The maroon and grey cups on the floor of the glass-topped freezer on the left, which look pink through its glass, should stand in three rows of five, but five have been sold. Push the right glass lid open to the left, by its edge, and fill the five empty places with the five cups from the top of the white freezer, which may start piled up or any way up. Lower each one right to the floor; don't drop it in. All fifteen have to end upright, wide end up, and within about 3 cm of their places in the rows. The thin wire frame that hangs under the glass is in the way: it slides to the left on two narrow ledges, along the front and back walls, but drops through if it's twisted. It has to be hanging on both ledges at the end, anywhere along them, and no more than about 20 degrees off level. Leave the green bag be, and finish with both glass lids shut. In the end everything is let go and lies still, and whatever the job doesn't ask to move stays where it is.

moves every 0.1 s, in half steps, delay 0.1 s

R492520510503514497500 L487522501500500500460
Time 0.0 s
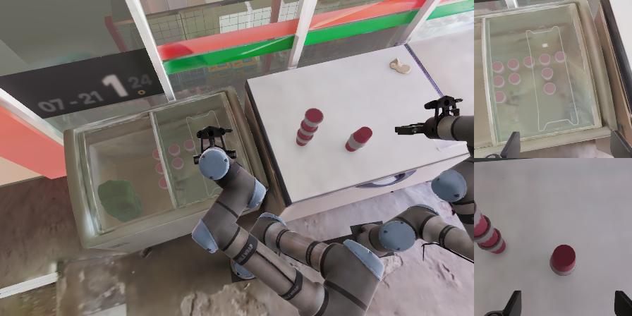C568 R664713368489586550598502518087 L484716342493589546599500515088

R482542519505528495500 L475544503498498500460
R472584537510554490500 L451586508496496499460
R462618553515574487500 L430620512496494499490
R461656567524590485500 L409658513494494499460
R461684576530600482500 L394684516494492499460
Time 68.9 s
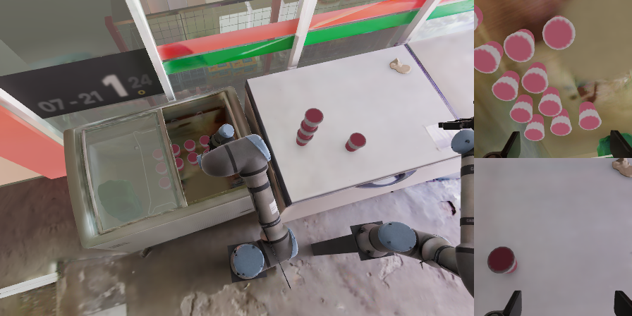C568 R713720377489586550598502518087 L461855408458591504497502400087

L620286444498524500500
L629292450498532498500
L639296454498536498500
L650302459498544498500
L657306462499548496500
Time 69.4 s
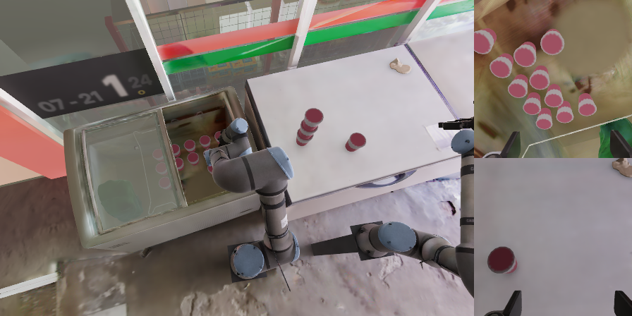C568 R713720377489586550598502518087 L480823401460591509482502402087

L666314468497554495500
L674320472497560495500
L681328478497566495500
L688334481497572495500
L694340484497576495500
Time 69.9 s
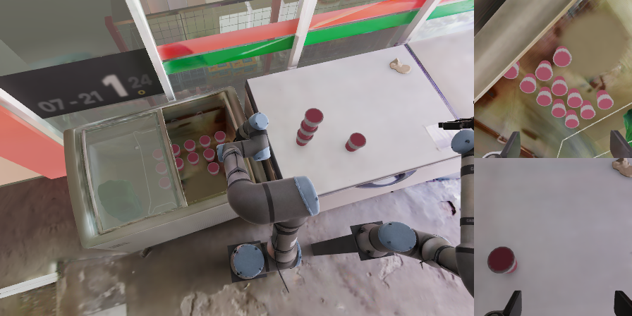C568 R713720377489586550598502518087 L502798397465592518457501410087

L697342489497578495500
L700344492497580495500
L702344492497580495500
L705348491499582496500
L706350491499582496500
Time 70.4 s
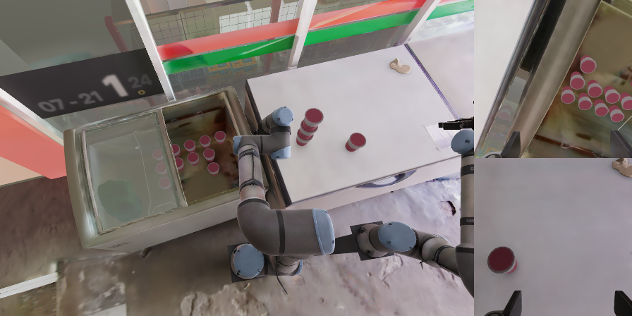C568 R713720377489586550598502518087 L535773396479593529422501437087

L711356490502582498500
L713360489504584499500
L714366487506582501500
L714372485508582502500
L698388485509574504500
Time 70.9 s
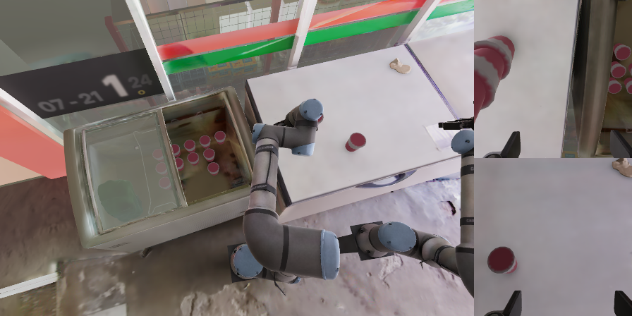C568 R713720377489586550598502518087 L566752395493593536403502476087

L680402483509568504500
L642428488507554504500
L611448489505542503500
L573466493504528501500
L544480495502516500500
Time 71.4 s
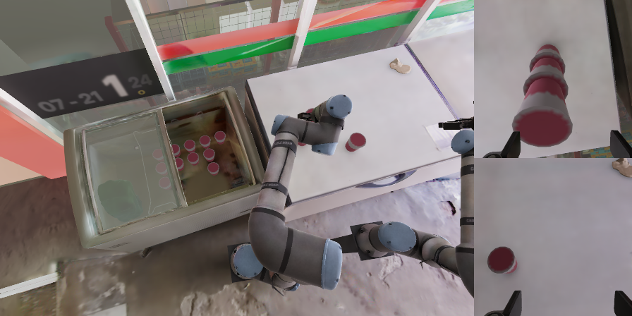C568 R713720377489586550598502518087 L587740394503591540400501504087

L525490497502508500500
L513496499
L506500499
hold
hold
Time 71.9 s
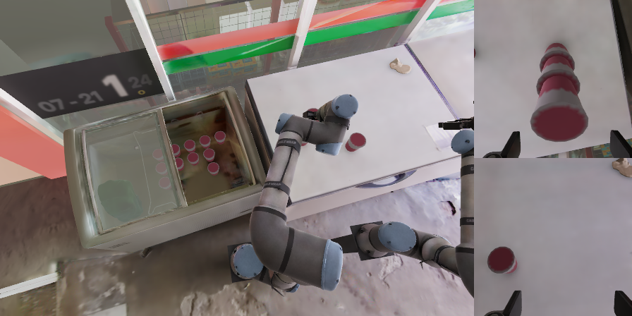C568 R713720377489586550598502518087 L591738393504591541400501509087

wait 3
L500522502
L501542504
L502570511
L505592515
L504594521
L504592528
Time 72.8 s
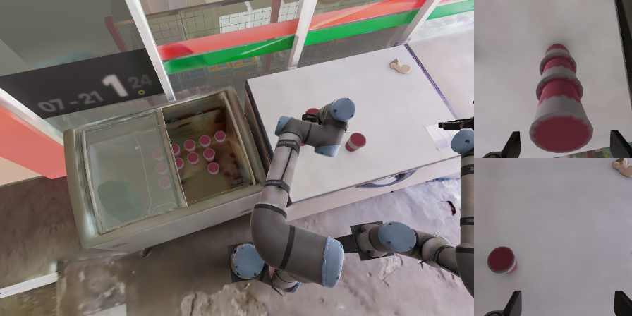C568 R713720377489586550598502518087 L592747395504591541400501509087

L503582533
L502574537
L502564537
L501554535
L501538525
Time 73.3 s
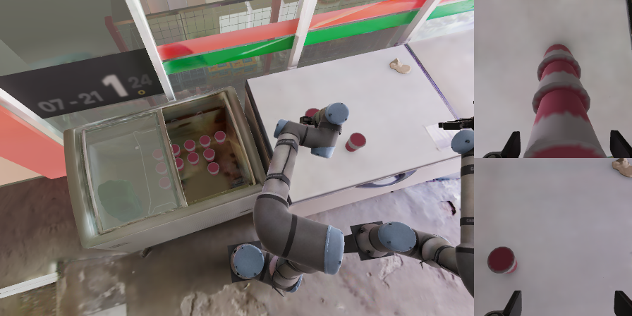C568 R713720377489586550598502518087 L593758400504591541400501509087

L501524516
L500514508500500500493
L499506504500500500493
L498502502500500500488
L498500502500500500488
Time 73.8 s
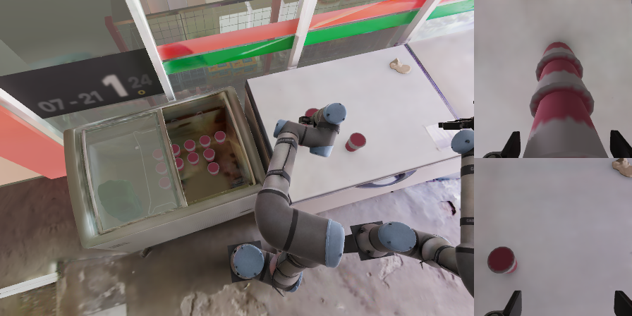C568 R713720377489586550598502518087 L593761402504591541400501509085

L498498502500500500460
L498498502500500500460
L500498500500500500460
L500498500500500500460
L500498500500500500460
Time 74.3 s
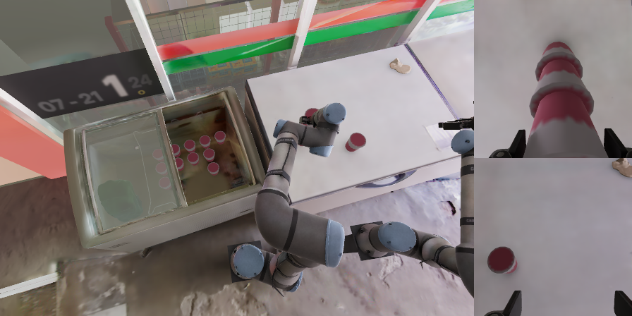C568 R713720377489586550598502518087 L593761402504591541400501509078

hold
L498474500
L498450500
L463440484498514502490
L427436470498530502490
L376466457495546503490
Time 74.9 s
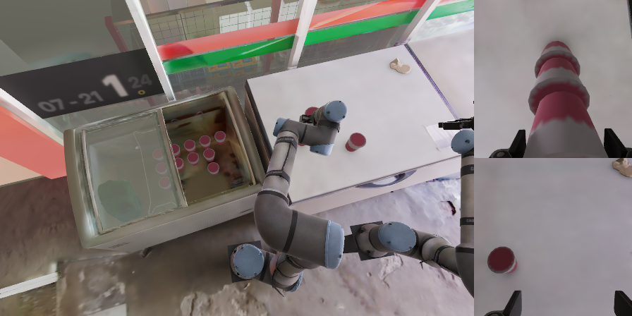C568 R713720377489586550598502518087 L591756401505591540401500512078

L336498446493558503490
L308534451493558503490
L294558458496556501490
L290582475498546502490
L291598492498536500490
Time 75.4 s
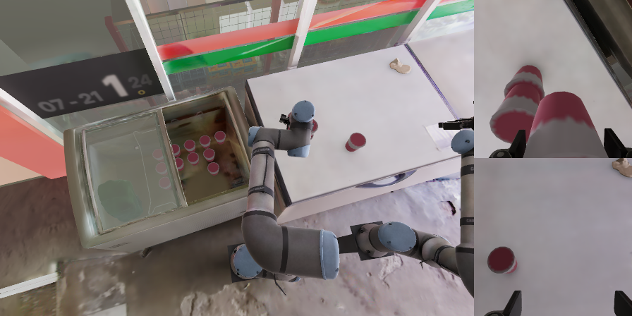C568 R713720377489586550598502518087 L564759395514593534408500539078

L295612509500526500490
L299622522500520500490
L303628531500514500490
L304634536500512500490
L310640539500510500490
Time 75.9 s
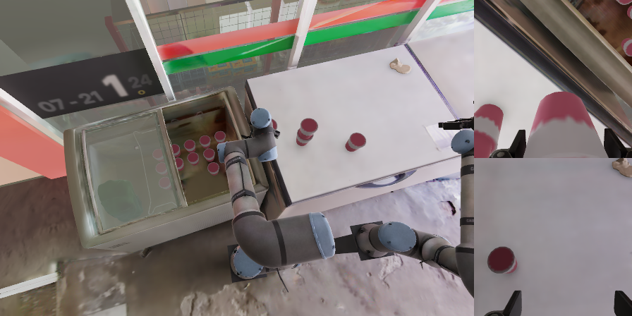C568 R713720377489586550598502518087 L534776397518593532413500550078

L313646542500510500490
L322656546500512498490
L330664549500514498490
L343674556500516498490
L352680560502516498490
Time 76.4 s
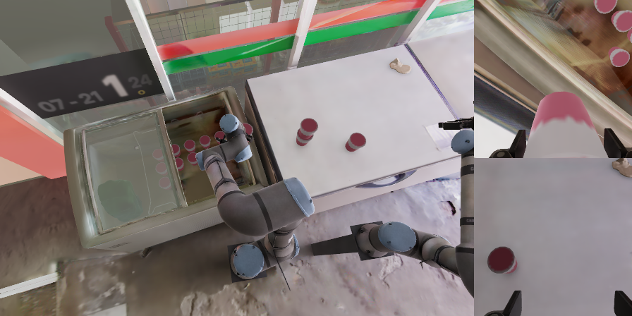C568 R713720377489586550598502518087 L507799404521593530417501555078

L367690566502518498490
L379696568502520498490
L397704572502522498490
L410710577502524500490
L428716579502526500490
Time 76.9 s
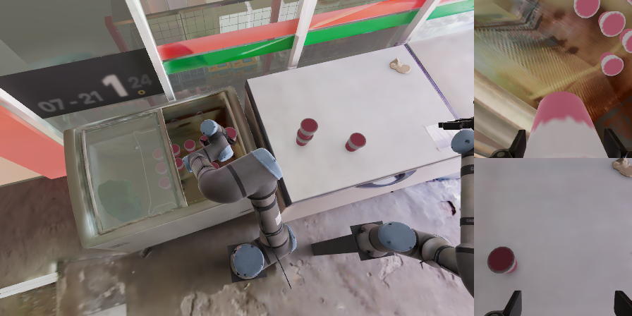C568 R713720377489586550598502518087 L489825413524593529422501562078

L442720582502526498490
L458724583502528498490
L468726583502528498490
L478728585502530498490
L484728584502530498490
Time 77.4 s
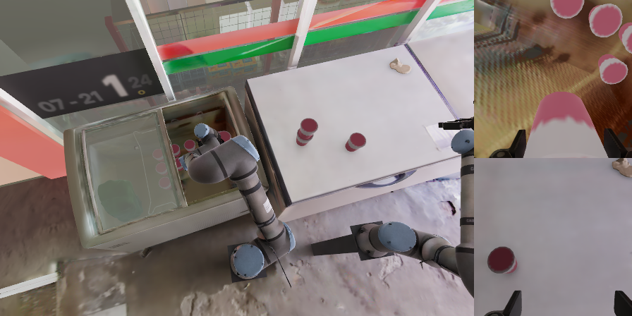C568 R713720377489586550598502518087 L480861427529592526432501574078

L490728586502530498490
L492728584500530498490
L494730585500530498490
L494730585500530498490
L496720575502526498490
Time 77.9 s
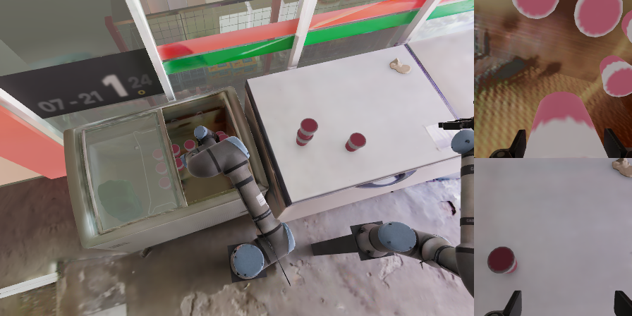C568 R713720377489586550598502518087 L477895440533592521445501583078

L496712565502524498490
L500696547502518498490
L501682533500512498490
L502668519500508498490
L504656509
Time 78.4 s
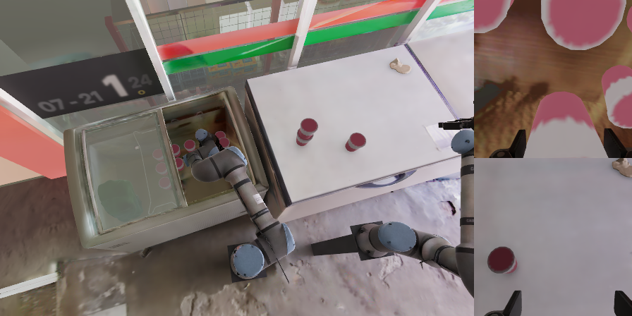C568 R713720377489586550598502518087 L476925449536591519453500588078

L505628503
L504604501
L504570499
L504542499
L504524499
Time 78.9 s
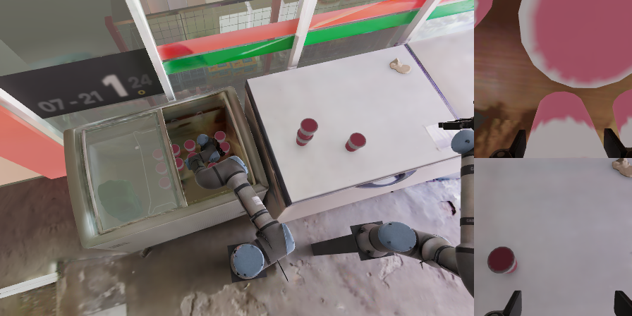C568 R713720377489586550598502518087 L476941449537591518454501589078

L504512501
L504506501
L504504501
L504502501
hold
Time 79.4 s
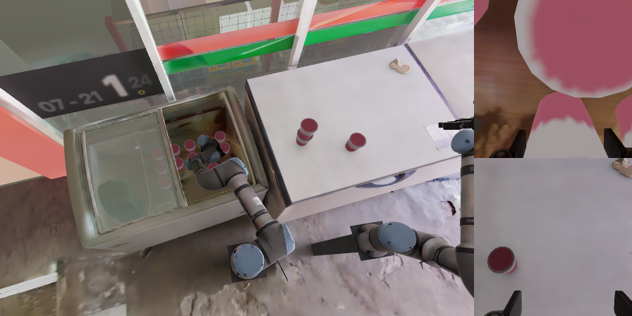C568 R713720377489586550598502518087 L477943449537591518454501589078

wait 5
L500500500
L500502500
L500504500
L500506500
L500508500
L502510500500500498490
L502510498
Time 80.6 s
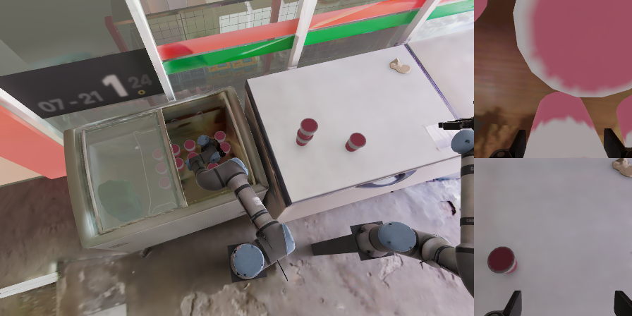C568 R713720377489586550598502518087 L477943449537591518454500589078

L502510498
L502508498
L500508500502500498490
L500508500
L500510500
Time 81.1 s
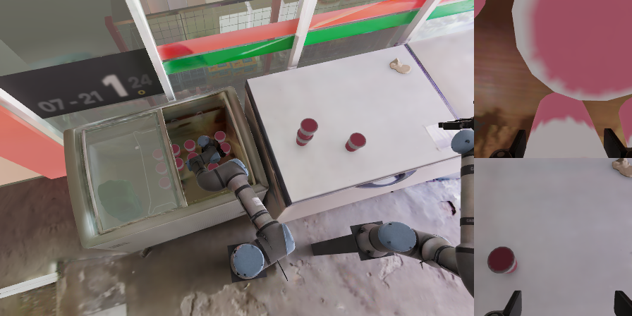C568 R713720377489586550598502518087 L478945449538591519454501589078

L498510500
L498510500
L498510500
L498510500
L498510500
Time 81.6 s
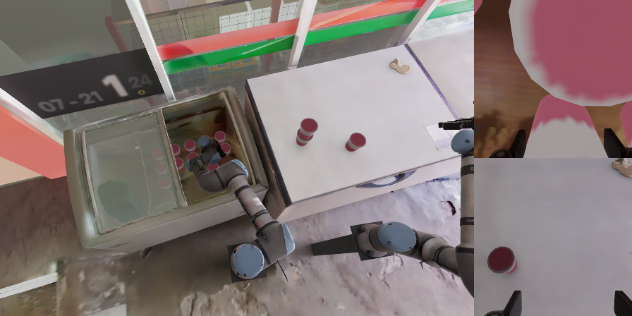C568 R713720377489586550598502518087 L478946449538591519454500589078

L498510500
L498508500
L498508500
L498508500
L498510498
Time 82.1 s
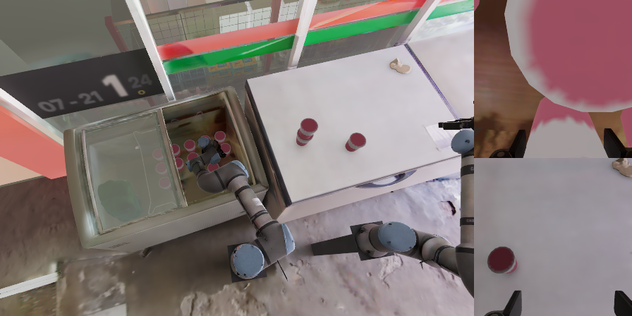C568 R713720377489586550598502518087 L478947449538591520454500589078

L498510498
L498512498
L500500500
hold
hold
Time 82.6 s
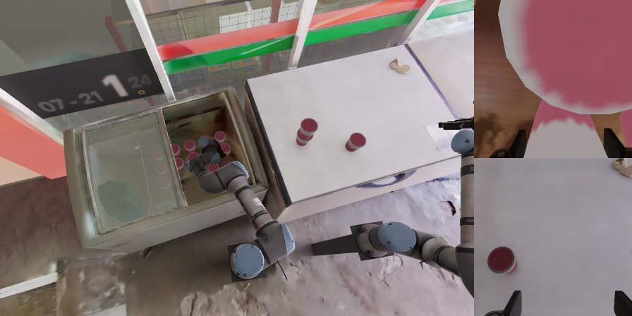C568 R713720377489586550598502518087 L478947450538590520454500589077

hold
L498498502500500500514
L497500503500500500510
L497500503500500500510
L497500503500500500511
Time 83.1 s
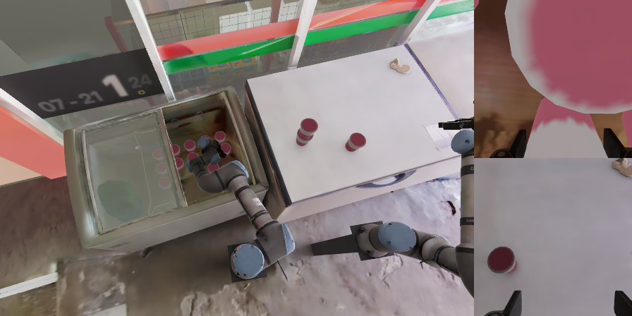C568 R713720377489586550598502518087 L478947450538590520454500589077

L500502500500500500511
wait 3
L488482491
L474462486
L466430476
L461400473
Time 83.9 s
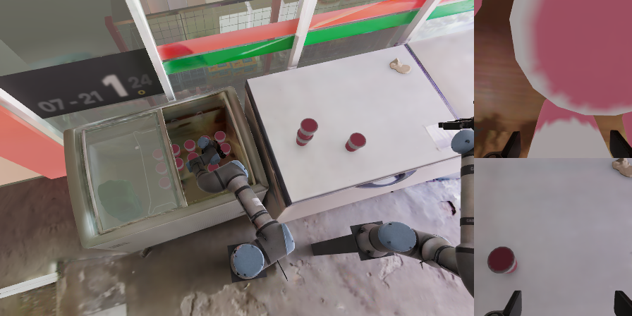C568 R713720377489586550598502518087 L476945448538590520454500589087

L481366463500504500500
L504336454
L526308444500506502500
L542288437500508502500
L551274433502508502500
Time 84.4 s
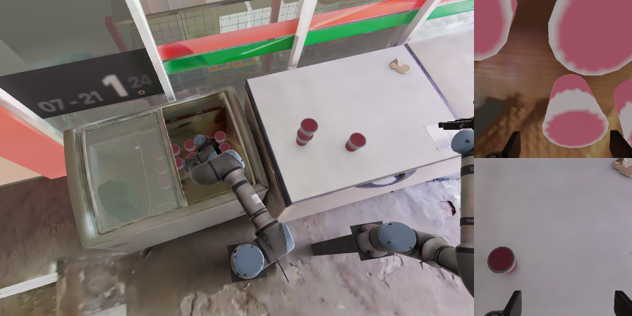C568 R713720377489586550598502518087 L476923442538590519456500590087

L560268431502510502500
L562264430502510502500
L562264430500510502500
L563264428500510502500
L563264428500510502500
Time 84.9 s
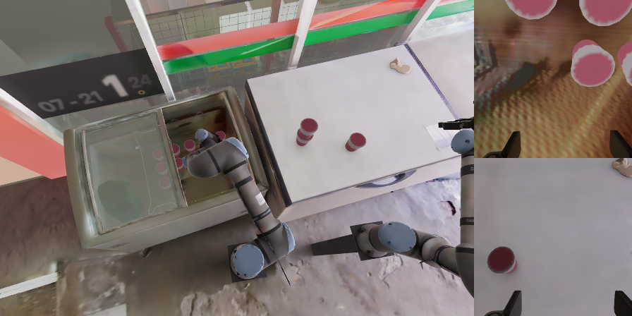C568 R713720377489586550598502518087 L484889432538591517460500592087

L563264428500510500500
L563264428500510500500
L565264428500510500500
L565264428500510502500
L574268430500510502500
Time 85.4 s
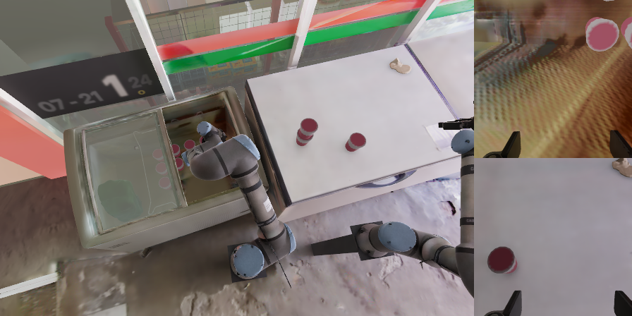C568 R713720377489586550598502518087 L493854422539591515465500594087

L582270434500510502500
L601278440500510502500
L618286448500512502500
L644302459500512502500
L662314469500512500500
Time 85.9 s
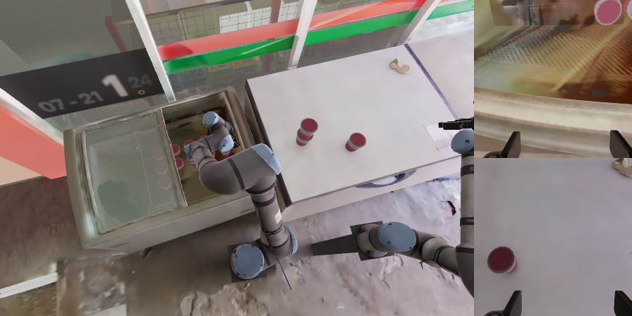C568 R713720377489586550598502518087 L508821413539591512470500595087

L682332480500514500500
L695346489500514500500
L704352493500518500500
L708354496500522500500
L705350491500526500500
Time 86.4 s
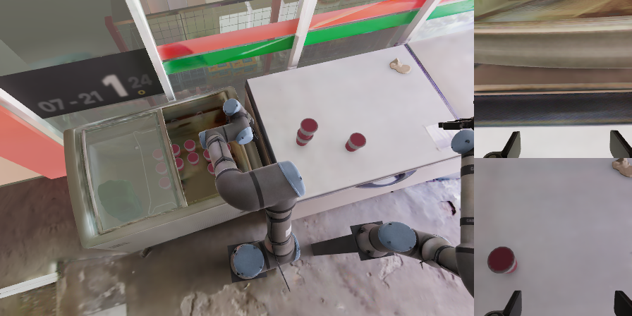C568 R713720377489586550598502518087 L536797411540591509477500597087

L703346486500532500500
L694342480500536500500
L689338475500540500500
L668348473500540500500
L649360473500538500500
